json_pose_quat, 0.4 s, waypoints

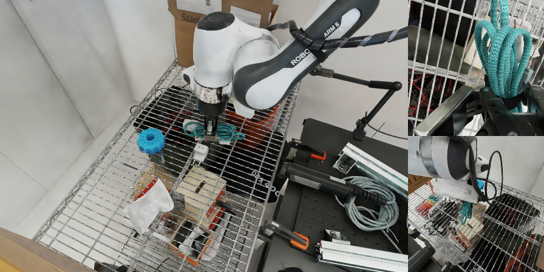R 589 -23 93, -1 2 -100, -35 94 3, 34. Camera 411 381 682, 26 -53 -80, -90 -44 0
{"arm": {"position": [0.589, -0.023, 0.093], "rotation": [0.002, 0.179, -0.984, -0.012], "gripper": 0.034}}

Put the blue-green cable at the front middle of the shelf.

{"arm": {"position": [0.519, 0.038, 0.108], "rotation": [0.000, 0.262, -0.965, -0.001], "gripper": 0.000}}
